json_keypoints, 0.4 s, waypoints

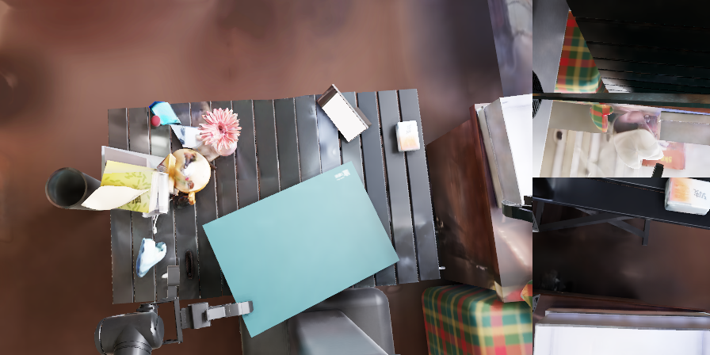R 304 -441 205, 24 11 -96, 11 -99 -8, 48. L 117 196 95, 4 -98 -22, 7 -21 97, 2. Camera 274 139 1257, 13 -2 -99, -9 -100 0
{"right": {"points": [274.7, -453.9, 320.2, 300.0, -407.2, 207.3, 307.8, -474.8, 201.7]}, "left": {"points": [112.4, 312.6, 120.6, 118.0, 193.1, 105.3, 116.4, 197.9, 83.8]}}

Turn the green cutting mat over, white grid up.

{"right": {"points": [274.7, -453.9, 320.2, 300.2, -407.7, 207.2, 307.7, -474.5, 201.7]}, "left": {"points": [157.9, 294.7, 177.5, 155.8, 179.1, 143.9, 163.2, 185.8, 126.5]}}
